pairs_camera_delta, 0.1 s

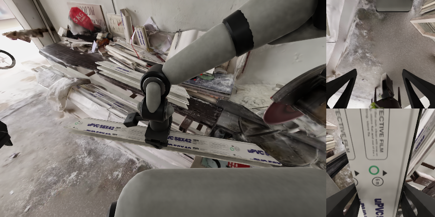R -10 109 438, 1 69 72, 20 -71 68, 59. L -417 125 296, 1 70 71, -1 71 -70, 87. Base. Camera 468, -1 -70 -72

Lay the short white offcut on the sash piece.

R: position x=+0 y=+0 z=+0 rotation rx=+0.1 ry=+0.0 rz=+0.0 grip=-41 | L: position x=+0 y=+0 z=+0 grip=+1 | base forward=+6 left=+7 turn_left=+0.4
